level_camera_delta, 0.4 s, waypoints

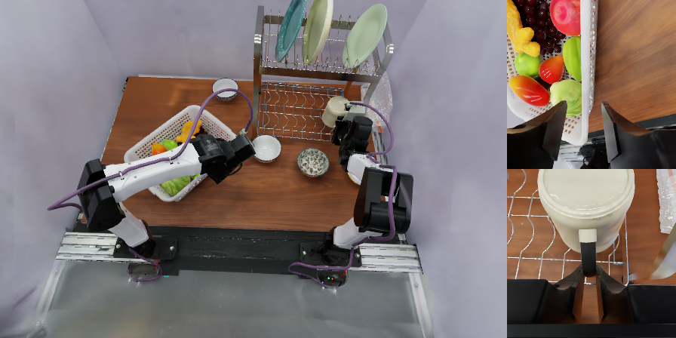R 332 799 581, 4 42 91, 100 1 -5, 14. L -118 750 393, -10 83 54, 66 46 -59, 43. Camera 916, 2 89 46, 100 -2 0

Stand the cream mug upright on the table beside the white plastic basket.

R473487468495506520487 L515502508494497476501
